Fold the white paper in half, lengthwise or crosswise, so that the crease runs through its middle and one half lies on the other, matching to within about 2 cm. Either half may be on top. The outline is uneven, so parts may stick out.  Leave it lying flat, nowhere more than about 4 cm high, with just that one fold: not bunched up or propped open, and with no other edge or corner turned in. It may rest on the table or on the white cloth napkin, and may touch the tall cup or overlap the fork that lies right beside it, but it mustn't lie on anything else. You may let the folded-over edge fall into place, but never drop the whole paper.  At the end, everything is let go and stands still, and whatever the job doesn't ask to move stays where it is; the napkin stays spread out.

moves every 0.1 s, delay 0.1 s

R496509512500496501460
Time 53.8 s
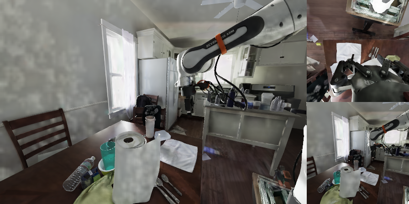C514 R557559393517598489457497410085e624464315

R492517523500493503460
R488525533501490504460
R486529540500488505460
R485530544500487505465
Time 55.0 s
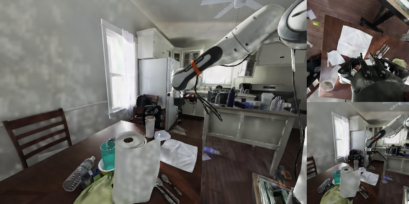C514 R547581420508600494486495401028e606470333

R482528547500487505500
R482528547501487505500
R481529547501487506500
R481529547500487506500
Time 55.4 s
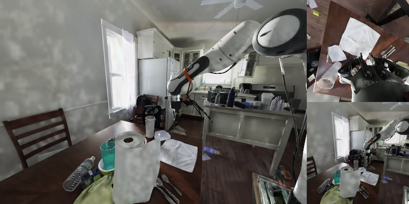C514 R543589431504600495498495400028e599475341

R481529546500487506500
R480529547500487506500
R479529547501487507500
R479529546501487507500
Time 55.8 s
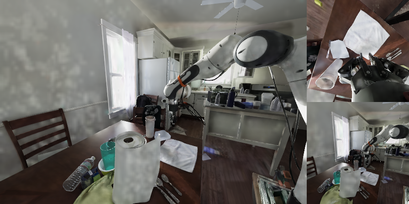C514 R539597442500600496511496401028e594482350

R479530547501487507500
R479530547500487507500
R480528545500487507500
R483521537500490505500
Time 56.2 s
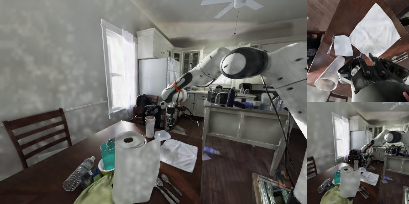C514 R535606453496600496523497403028e590491359

R485518532500491505500
R486514527500492505500
R487512523499493505500
R489510521499494504500
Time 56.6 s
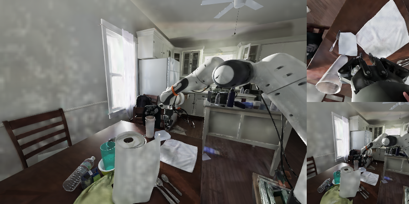C514 R532612461493600497530499405028e588500366

R490509518499495503500
R492507514498495503500
R492506512498496503500
R493505511498496503500
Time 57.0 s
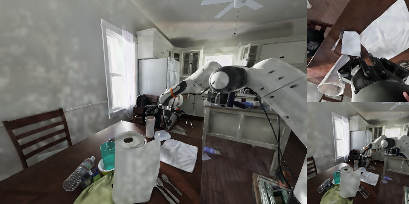C514 R530615465491600498534501406028e588505369

R494505510498496503500
R494505509498496503500
R495503507498497503500
R496501504497497502500
